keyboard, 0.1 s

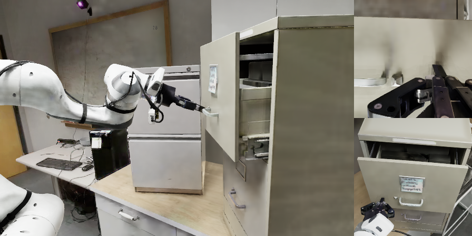R 82 155 790, 91 41 9, -10 1 99, 0. Camera 679, -1 23 97, 100 5 0

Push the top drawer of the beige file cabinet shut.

> d8 w1 x1
